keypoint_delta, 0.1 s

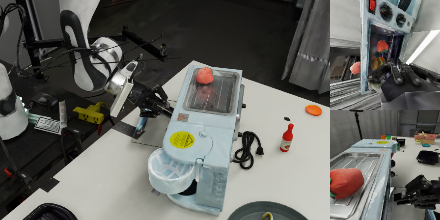R 13 758 918, 86 43 -26, -46 88 -7, 18. Camera 860, 0 63 78, 100 1 0

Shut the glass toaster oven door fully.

R450490492498511505487504472
